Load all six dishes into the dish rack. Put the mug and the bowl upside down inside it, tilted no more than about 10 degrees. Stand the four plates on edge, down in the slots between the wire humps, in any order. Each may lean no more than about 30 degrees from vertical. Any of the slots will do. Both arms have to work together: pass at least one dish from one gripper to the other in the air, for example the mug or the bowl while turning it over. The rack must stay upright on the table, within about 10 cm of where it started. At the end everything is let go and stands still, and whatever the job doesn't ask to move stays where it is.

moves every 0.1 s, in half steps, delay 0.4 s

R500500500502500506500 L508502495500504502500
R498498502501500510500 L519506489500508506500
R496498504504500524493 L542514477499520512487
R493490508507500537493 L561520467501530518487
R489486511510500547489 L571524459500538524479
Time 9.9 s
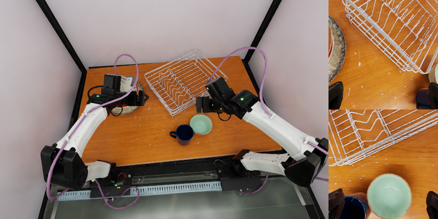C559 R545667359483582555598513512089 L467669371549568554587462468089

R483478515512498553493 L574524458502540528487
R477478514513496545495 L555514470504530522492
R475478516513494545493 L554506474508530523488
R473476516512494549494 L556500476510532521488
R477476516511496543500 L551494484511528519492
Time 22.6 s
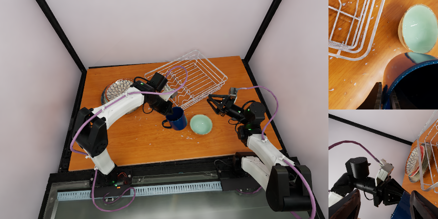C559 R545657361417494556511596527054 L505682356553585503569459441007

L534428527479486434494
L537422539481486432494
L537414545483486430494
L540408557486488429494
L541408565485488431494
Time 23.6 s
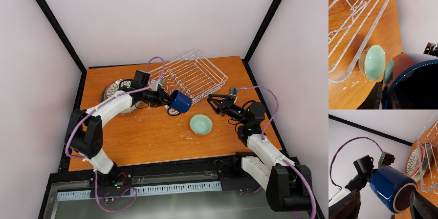C559 R545657361417493556511596527054 L508671367589546508546413483007

L560446549500494452494
L563442537506494454494
L565442535507492456494
L548452528511494465494
L540450527511494467494
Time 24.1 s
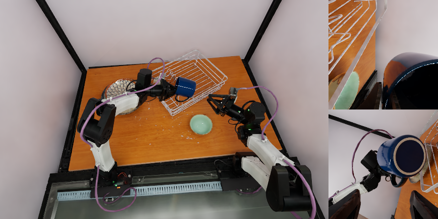C559 R545657361417493556511596527054 L516671382596524516524403505007

L534442527515494467494
L534442523517494467494
L532446523518494471494
L533442519518494471494
L527438516522496474494
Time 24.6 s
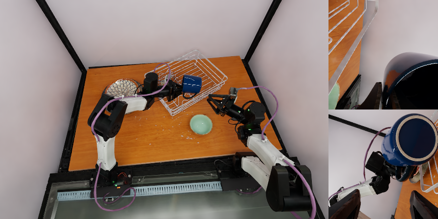C559 R545657361417493556511596527054 L525672386597512519509401515007

L527436518522496474494
L527436518522496474494
L527436518522496474494
L521434516524496476494
L517432513526498478494
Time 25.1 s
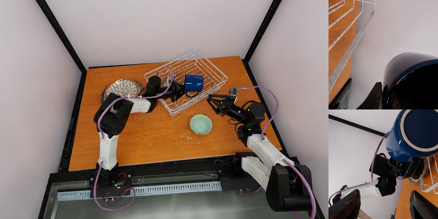C559 R545657361417493556511596527054 L529673387597506523501402520007

L511428513528498480494
L511430515529498482494
L511434513529498482494
L511434513529498482494
L509438511527498484494
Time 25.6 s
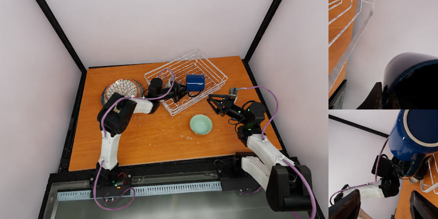C559 R545657361417493556511596527054 L531674387597503524497403523007

L506450504523500488494
L502466500517500491494
L500480498510500495494
L498492498506500496494
hold
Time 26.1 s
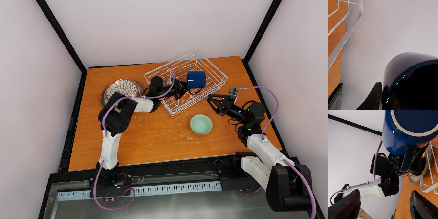C559 R545657361417493556511596527054 L532669389597497525492402516007

L500504500
L500508500
L500508500
L500506500
L500504500
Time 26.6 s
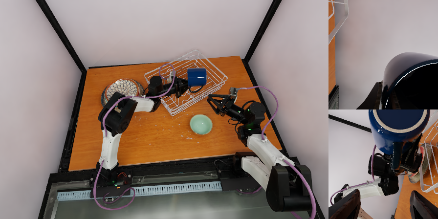C559 R545657361417493556511596527054 L533664389597491524488401510007

L498504500
L500504500
L500504500
L498504500
R489498511508500501500 L498504500
R478496522516498499500 L500504500
R461506541518496497500 L500504500
R456506551522498498500 L500504500
R462492551528500498500
R466466547532504499500
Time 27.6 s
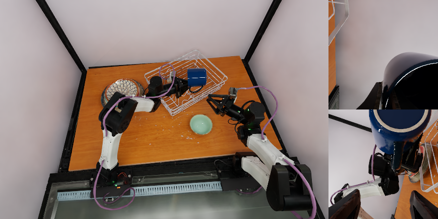C559 R544658362417494555510596527054 L533665389597491524488401510007

R471444542536506501500
R471442536534506501500
R475456532526506500500
R484466531520506500500
R492464525520506500500
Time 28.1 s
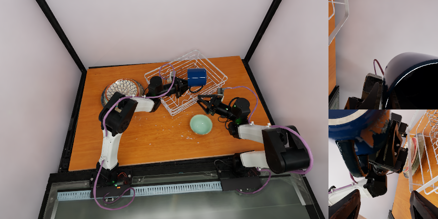C559 R535668369414498550510597521054 L533665389597491524488401510007

R492464523520506500500
R490464521518506501500
R484464523518504501500 L500500496
R484466521516504501500 L500500496
R486466521516504501500
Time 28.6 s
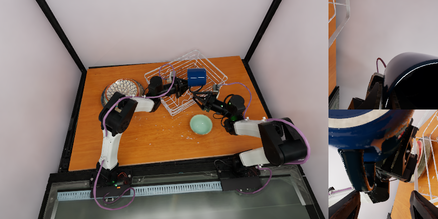C559 R531666372413496550511596526054 L533665390596491525489401510007

R493466517516504501500
R497466516516504501500
R501468514516504501460
R501468514516504501460
R501474514514504499461 L500496498
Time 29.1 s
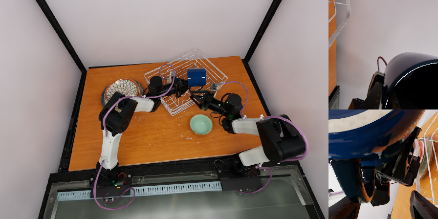C559 R528666373413496550510596526054 L533665390597492525489401510007

R503490512506504498486 L500484494
R503490512506504498487 L500484494
R503490512506504498487 L500484494
R503492510506504498487 L501484492
R505492510504504498490 L503488492
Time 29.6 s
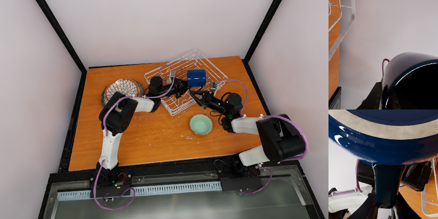C559 R527663373413493549509595530014 L532667391596494526490401512007

R505494508504506500490 L503490490
R505496508504506500490 L503492490
R504496506 L505492490
R506496506 L505494490
R506496506 L505494490
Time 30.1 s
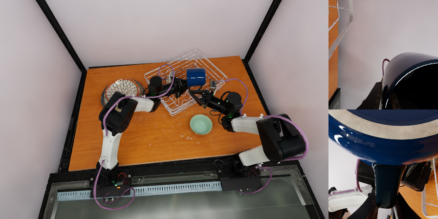C559 R527663374413493548510594532014 L532666391596492527489401510007

R506496506 L505494490
R506496506 L505494490
R504496506 L503494492
R504496506 L503494492
R504496506 L503494492
R504496506 L503494492
R504496506 L503496492
R504496506 L503496492
R506496506 L503496492
R506496506 L505496492
R506496506 L505496492
R506488506506504502490 L505506492496504502534
R506478504510504503490 L505516492494504504534
R504468502516504503490 L504528494489502507528
R499448488524496506490 L495554512485498513500
R497450488522494506490 L483554509487496515500
R497450488522494506490 L472554504487496515500
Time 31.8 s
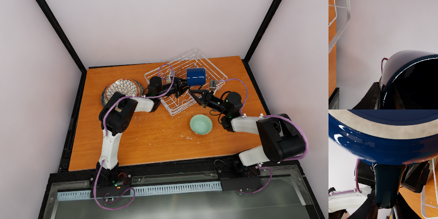C559 R527663375414493550511594531014 L532665390596490525487401510025

R500452496520496502490 L450556496488496519500
R506456502518498497490 L435554491490494521500
R514462523517504483490 L439556483495490532500
R525470540514510473490 L452558478499488540500
R530478553509512463490 L474564468502486552500
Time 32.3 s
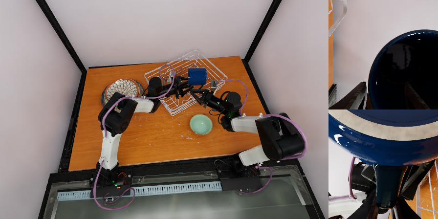C559 R528664376415494553513594532014 L531664388597490524487402512039

R526484548507508456490 L484580475499478562500
R513490539504500450490 L487606481494472572500
R505494533502496448490 L485628487490468577500
R495498532498492448490 L479642488489466583500
R491494515501488464490 L471644506484468573500
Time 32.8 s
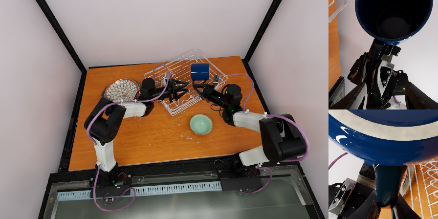C559 R533665386422507563530591528014 L525659377598496522495400504039

R485504517497486466490 L466644503486470575500
R478510522495486463490 L464642503490470577500
R471502538493484459490 L464638493496470582500
R466494551495484458490 L465628485499472584500
R468492554495484458490 L463620487503474585500
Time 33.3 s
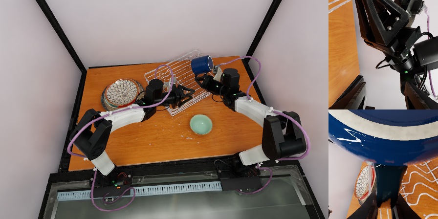C559 R537669398435534568561577519014 L530659366595516527517402496039

R477500558493486457490 L458618495505474587500
R483506561491488457490 L452620500507472587500
R485498537494488473490 L445610510504476577500
R487498537494488475490 L441612507504476577500
R489496541494490475490 L439616507506478579500
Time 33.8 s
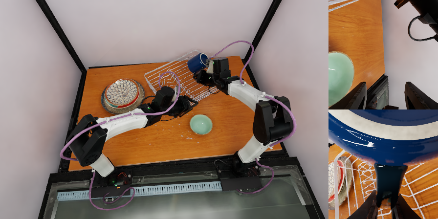C559 R537676409451560563582555512014 L533669357585541533544410496039

R482486545497490482490 L441610509504480575500
R484492553500490480490 L444612500504482577500
R487498543498492480490 L442618499504482579500
R485496543497492482490 L438620501504480579500
R483494541499492486490 L436614499504482577500
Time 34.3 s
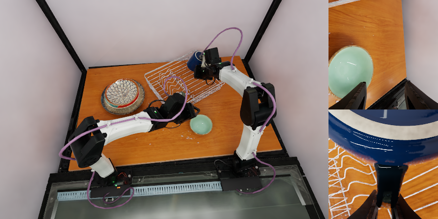C559 R541684421470577557595531508014 L534674351572556541563423494039

R482492529499492490490 L431604507504482573500
R478486522500492494490 L429594512505482569500
R475480518502494498490 L430588517505482565500
R471476516504494502490 L430586519505484561500
R469472514504494506490 L430584521503484558500
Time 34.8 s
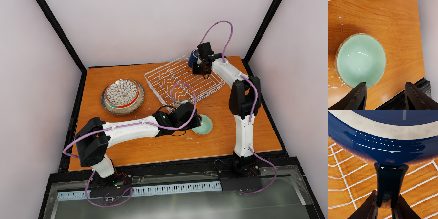C559 R544691432488584552599510508014 L535680344560566544576436492039

R469470514505494508490 L430582521504484556500
R469472514505496508490 L432580521504484556500
R469472514505496508490 L434578519504486556500
R467472513505496510490 L434576521502486554500
R465470509505496512490 L434574525502486552500
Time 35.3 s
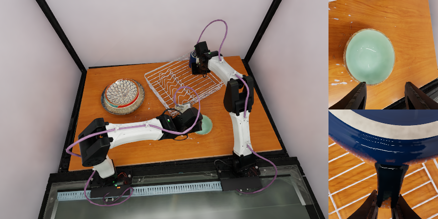C559 R546694435497587549600498509014 L535682341553571547583444492039

R463466505507496515490 L432572527502486550500
R462462503507496517490 L434572529502486548500
R460460503509498519490 L434572527502486548500
R459460505508498521490 L436570527502486546500
R459460505508498521490 L438568523501488544500
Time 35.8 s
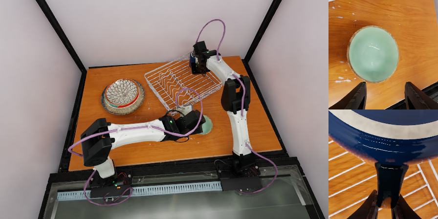C559 R547696437501588548599493510014 L535683340549573548585448491039

R461462505508498521490 L441554515499492538500
R467464505509498519490 L449536512500494530500
R478468504507500517490 L459520507500496522500
R488470505507500511490 L472514498499500516500
R496470506508500507490 L483512493497502512500
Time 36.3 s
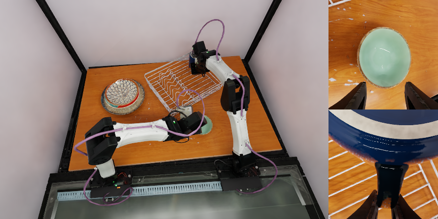C559 R546696437501588548599493511014 L532688342540576551590456494039

R500472506506500504490 L489510493495502508500
R502474504506500502490 L494506494
R504480502 L500502496
R506488502
R506496500 L504500498
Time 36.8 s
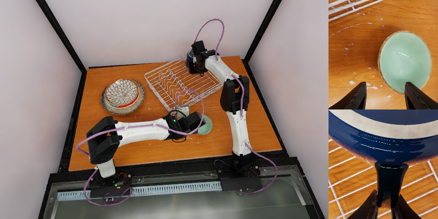C559 R542695437495587549599500511014 L527691343531580552594466496039

R506508500 L504500498
R506512498 L504500498
R506512498 L504500498
R506512498 L504500498
R504512498 L504500498
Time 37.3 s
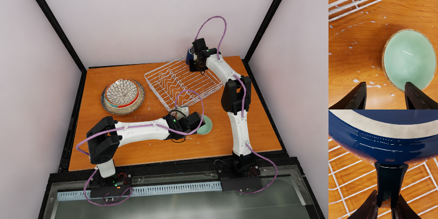C559 R542690438493585552599502511014 L526692343529581551595468496039

R504512498
R504512498
R502512498
R502512498
R500528498494500496490 L509510511502500498500
R502546498491500493490 L514518521504500496500
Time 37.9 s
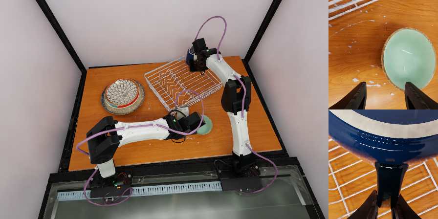C559 R542690438493585552599502511014 L526692343530581551595468496039

R502572500489500493490 L521538536506500496500
R502590504487502491490 L521548542506502496500
R502600504487500491490 L519548540506502496500
R502596502489500493490 L516544531
R502580502492500493490 L512538523
R500564502494500496490 L509536517502504502500
R500558504 L503534512
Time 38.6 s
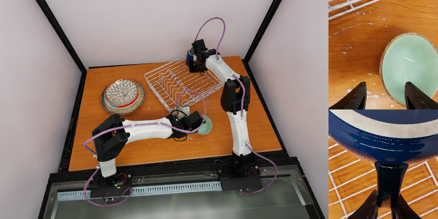C559 R542694438494586550599501511014 L529697348530580552594467497039

R500560502 L501530510
R502560498494500496490 L501518508
R502562494492500495490 L501514508
R503560492490500495490 L501514508
R503560492490500495490 L501518508
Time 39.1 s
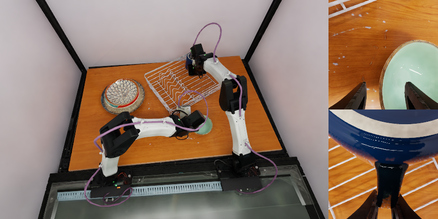C559 R542701439495587549599500511014 L531704352530580552594467497039

R505558492490500495490 L499522508500502502500
R505556492490500495490 L498518504
R505554492490500495490 L498510502
R503552492492500495490
R503550492492500495490
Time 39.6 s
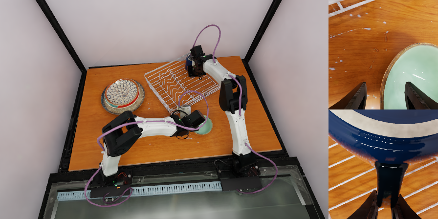C559 R542703438495587548599500511014 L532706354530580552594467496039

R503550492492500495490
R503542492492500495490
R502530494494500496490
R502514496
R500510494 L496504500
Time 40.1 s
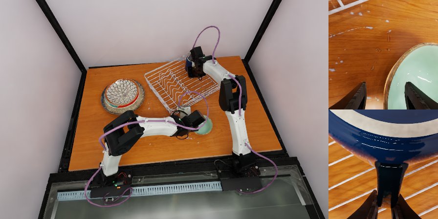C559 R542706438495588548599500511014 L531708354530580552594467497039

R501508492 L496504498
R500508494 L494506498
R500508494 L494506498
R500508494 L494506498
R500508494 L496504498
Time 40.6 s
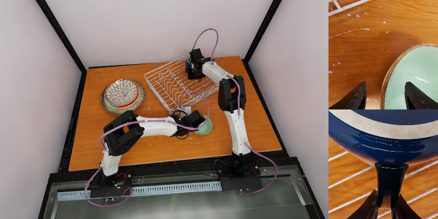C559 R542709438496588547599499510014 L532707354531579552594467495039

R500508494
R500508494
R500508494
R500508494
R500508494496500498523 L500498500500500500461
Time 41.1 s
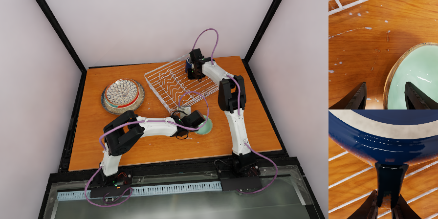C559 R542709438496588547599499510014 L532708354530580552594467495039

R500508494496500498523 L500498500500500500461
R501506492496500500522 L500500500500500500478
R496496494 L496500500500500502494
R494486498 L496502500500500502494
R494484500 L496502498500500502494
R494484500
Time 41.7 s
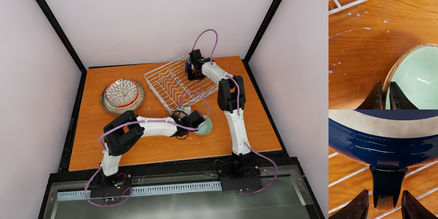C559 R543711438498589545599497510035 L532708354531579552594466495007

R494486502 L498488500
R494486502 L500476500500500500494
R494476496 L502450500500498494494
R497464492 L502424500501496488494
R498442478502500506500 L496410496500494476494
R499420464501500510500 L496398494499490460494
R500412452500502522506 L491394489498486444494
R500418446497504534506 L487396485495484433494
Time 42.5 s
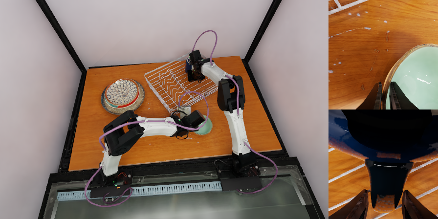C559 R543712437499590544599497510036 L531708354530580552594467496007

R500434444492508546509 L487392487496486423494
R504450446490510553505 L493384491498488418494
R508456452487512559509 L496378500501490414494
R509452457489514563506 L500372506503490412494
R501442460491514565509 L505370518505492410494
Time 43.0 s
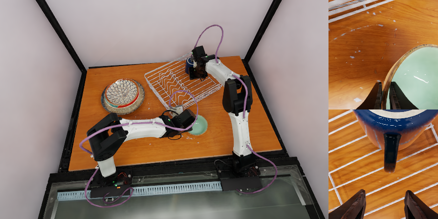C559 R541699430490589544599505512042 L523701349537579549590457502007

R495434459493512566506 L508370529507494410494
R491430459495510566509 L514368545509494410494
R491432459495510568506 L520364556511494411494
R493436455493510568509 L528362572511494413494
R495436456491508567506 L532358581513494413494
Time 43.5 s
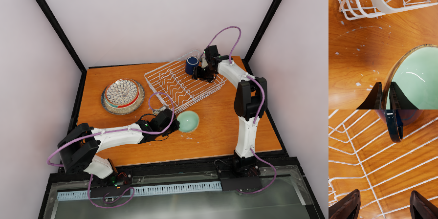C559 R543692419465586538593536505055 L513692348556566550571430512007

R494450471494506550500 L535372561516498429494
R495464486497502536500 L535394539514502445494
R496466480497502536506 L539398543514504445494
R501466464495504544506 L537396565513500439494
R505468462493504542500 L533400569513498441494
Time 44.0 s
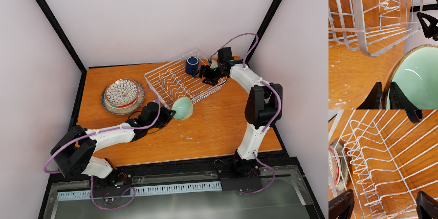C559 R543681410440571537576565497068 L509684359569545556541411520007

R507454458494506548505 L536386575511494435494
R504458478499504538505 L540370551519500441494
R501474484498502528500 L541362537524504448494
R502470476497502536500 L539362545522502444494
R505468458492502546500 L543366545515500437494
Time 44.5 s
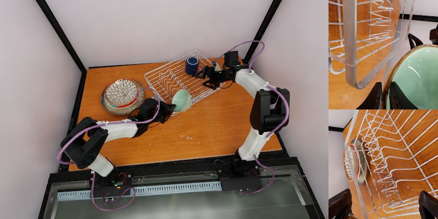C559 R543677404428560536562578492074 L510684368573536558525407527007

R511460437489504557500 L548366548512498429494
R513444433489504561505 L544370532511498435494
R509436435491502563505 L537368517515500441494
R507430434489498565500 L529372510520502451494
R507432438487496561500 L527378508523502460494
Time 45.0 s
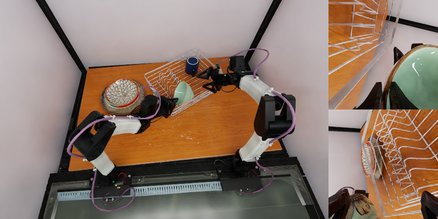C559 R543673398419547536546588488078 L514679375576524560506405530007

R506442454490494549500 L525390508523502466494
R505444460491492539500 L524398506522504470494
R507452464494492532500 L522402506522504472494
R509462465492492527500 L522404506522504474494
R509470467490494523500 L520408504524502474494
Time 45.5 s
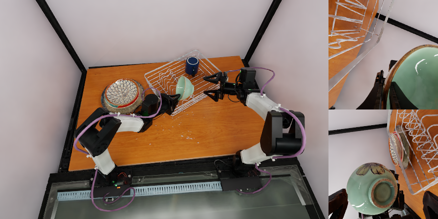C559 R545665385410521537514597478082 L516675377577515562490407534007

R508476473490494519500 L514426501520502479494
R508484479493496515500 L506452498515502485494
R510488481493496511500 L498474500509500493494
R509492483493496511500 L496486502506500496494
R510492481493496511500 L498496502
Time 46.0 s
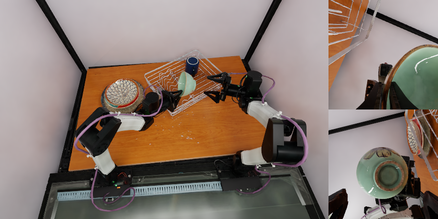C559 R545657379406507534498597475082 L519668378578506562483406530007

R510494481493498509500
R509498485493498508500 L500504500
R509498491 L500506500
R510504495 L500506500
R510510499 L500506500
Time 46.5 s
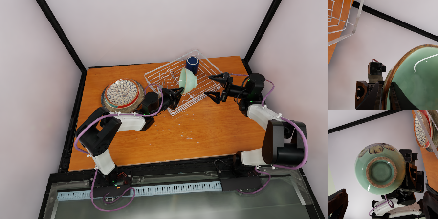C559 R545654376405501531492596472082 L520662378579498562478406525007

R510512499 L500506500
R510514499 L500506500
R508514499 L500506500
R504510500 L500506500
R502506502 L500506500
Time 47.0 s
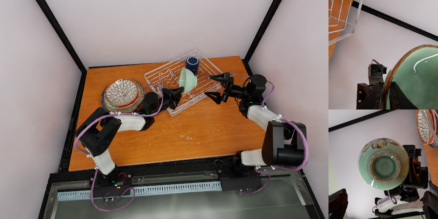C559 R545652375405499530490595472082 L520662378579497562478406525007

R500504502 L500506500
R500504502 L500506500
R500504502 L500504500
R500504502 L500504500
R500504502
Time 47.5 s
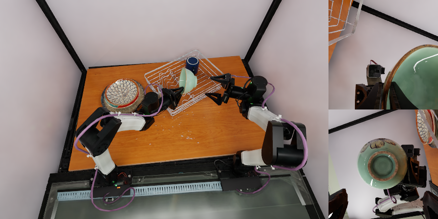C559 R546653374405499531489595471082 L520662378579497562478406525007

hold
hold
hold
hold
hold
